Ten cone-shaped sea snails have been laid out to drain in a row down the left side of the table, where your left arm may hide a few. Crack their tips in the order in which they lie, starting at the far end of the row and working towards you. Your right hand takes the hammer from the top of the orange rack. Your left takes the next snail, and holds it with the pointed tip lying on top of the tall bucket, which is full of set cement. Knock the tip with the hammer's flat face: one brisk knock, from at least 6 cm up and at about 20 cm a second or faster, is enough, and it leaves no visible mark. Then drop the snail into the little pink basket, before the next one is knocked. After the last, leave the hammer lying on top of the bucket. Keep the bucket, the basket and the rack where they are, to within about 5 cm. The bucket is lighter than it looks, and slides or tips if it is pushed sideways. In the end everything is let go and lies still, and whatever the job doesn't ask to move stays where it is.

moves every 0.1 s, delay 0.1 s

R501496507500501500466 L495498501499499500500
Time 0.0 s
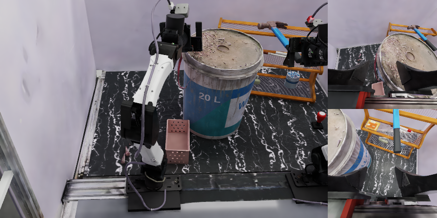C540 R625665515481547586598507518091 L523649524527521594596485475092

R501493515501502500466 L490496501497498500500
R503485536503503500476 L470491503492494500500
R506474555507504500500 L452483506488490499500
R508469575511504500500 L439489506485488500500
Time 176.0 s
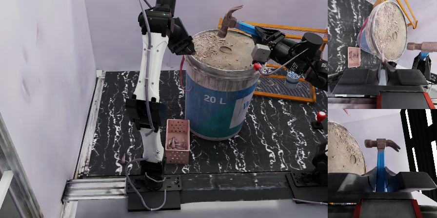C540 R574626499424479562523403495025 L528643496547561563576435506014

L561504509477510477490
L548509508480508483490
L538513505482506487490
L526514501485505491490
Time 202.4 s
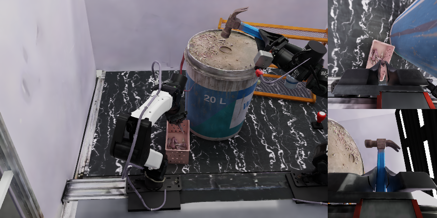C540 R577627497426471561526404487025 L515719491506581559593473526014

hold
R499502505496500501490 L500511498
R498502509492500501490 L500522498
R494503519480500502490 L501531498
R491502527470499503490 L502530502
R489500529462500506490 L504515508504501497518
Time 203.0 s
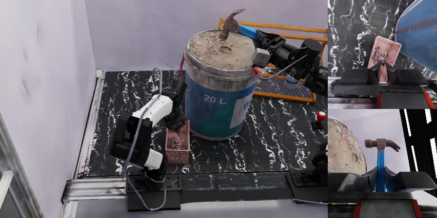C540 R575629501427478564526403497024 L514727488504584555593477527014

R489504529457500508490 L505502511505500497518
R487513525454501509490 L506488512507499493517
R485521523452502510490 L506483510507499491500
R486527520451504512490 L496467511508498491500
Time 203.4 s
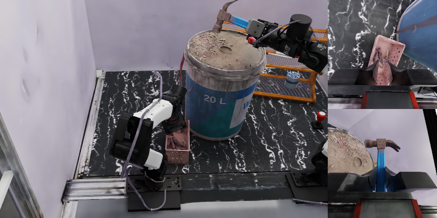C540 R571627512429497570534411530025 L514730488505583556593476527031

R487529517451506514490 L486454513508498493500
R489530513452508517490 L475442515505497500500
R491528510453510520490 L469435515502499507500
R493528506457510523490 L468445510498499510500
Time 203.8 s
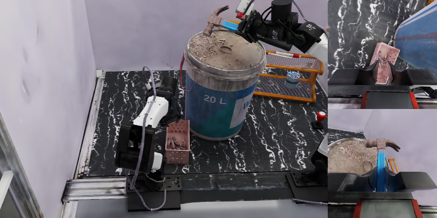C540 R565635520432520570546437563025 L508718493504578563590470532031

R494527504460511525490 L467459505494498510500
R496527500466510524490 L474480498492498508500
R496524498471510523490 L482489496494499505500
R496522497478508520490 L491493496497501503500
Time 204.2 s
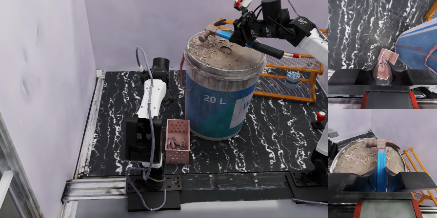C540 R563645523434532568563474574025 L500706496495580560590478537031

R497523497482507516490 L495491498
R499512496489505513490 L497489502
R502507494493503508490 L497488503503500501500
R503504494496502504490 L497488504503500500500
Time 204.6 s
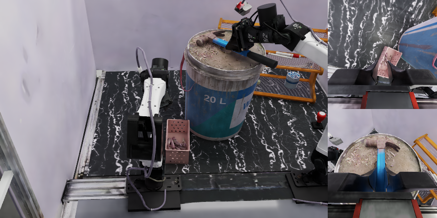C540 R561653524434535566570496572025 L499707494494582556591482537031

R503503495497501502490 L497488505504500500500
R503502495498501501531 L498489504503500500500
R504502495498500500531 L500494503
R504502495499500500529 L501497501
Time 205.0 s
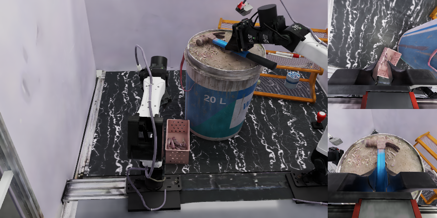C540 R561652524433533566570499571039 L498705495493581558591481537031

R507511493496501497500
R507517494494501495500
R505521496494501494500
R503523497494501494500
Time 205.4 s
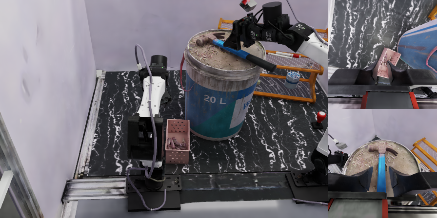C540 R561648523431528567570500571055 L498704495493581559591481537031

R503522498494500494500
R502515498496500495500
R501507499498500497500
R500503500
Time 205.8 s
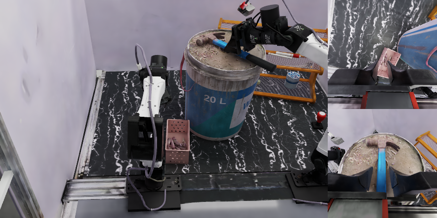C540 R562653522433535566570501571055 L498704495493581559591481537031

R499500501
R498498502
R498498502
R498498502
R498498502
R498497502
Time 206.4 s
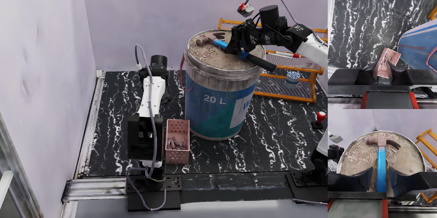C540 R562654522433536565570500571055 L498704495493581559591481537031

R499496501
R500495500
R500495500
R500495500
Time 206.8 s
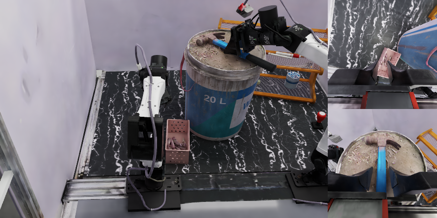C540 R562655522434537565570500571055 L498704495493581559591481537031

R500496500
R500496500
R500498500
hold
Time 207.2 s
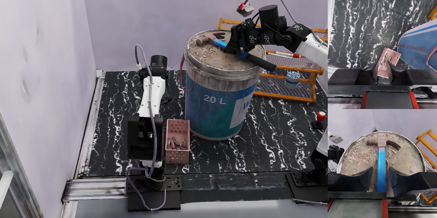C540 R562654522433536565570500571055 L498704495493581559591481537031

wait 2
R500493501503500503500
R500487501505500505500
R501472500509500510500
R503462497513500514500
R513453488515500517500
R521448481517500518500
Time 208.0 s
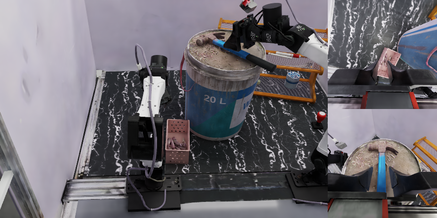C540 R562647522431525568570501571055 L498704495493581559591481537031

R533451470515500517500
R541457463514501515500
R543472461509501511500
R542485463506501507500
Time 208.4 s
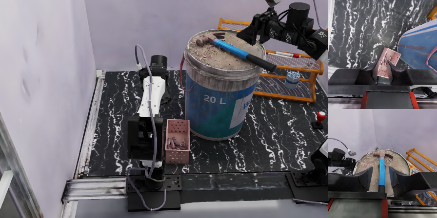C540 R572632512429503570570501571055 L498704495493581559591481537031

R530498473502500503500
R520511483
R507518495496500497500
R500524502494500495500
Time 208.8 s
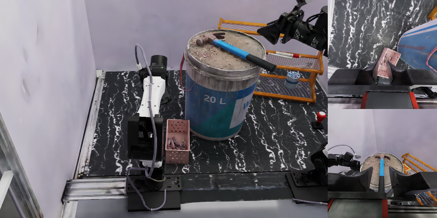C540 R584623501429490570570501571055 L498704495493581559591481537031

R496526506494500494500
R496525506494500494500
R496524506494500495500
R496524506494500495500
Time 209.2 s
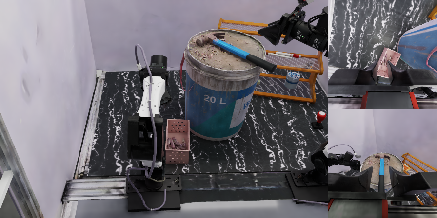C540 R584624501429491570570501571055 L498704495493581559591481537031

R496521505495500495500
R497514503496500497500
R499506500
hold
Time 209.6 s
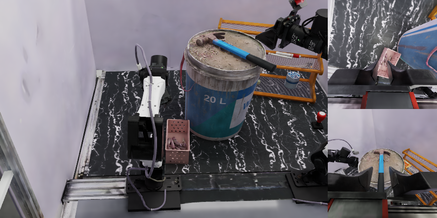C540 R583630503429498571571501571055 L498704495493581559591481537031

R500498498
R500497498
R501497498
R501497498
R501497498
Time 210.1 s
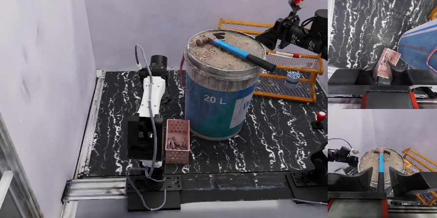C540 R583630503429499571571501571055 L498704495493581559591481537031

R500497499
R499498500
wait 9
R500498499
R500497499
R500498499
R500498499
R501498499
hold
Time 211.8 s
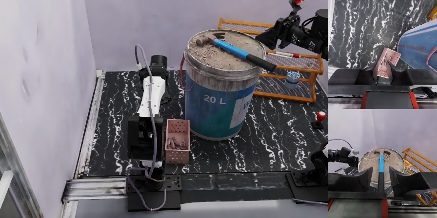C540 R583630503429498571571502571055 L498704495493581559591481537031

hold
hold
hold
hold
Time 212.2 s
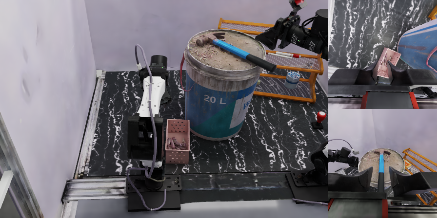C540 R583630503429498571571502571055 L498704495493581559591481537031

done
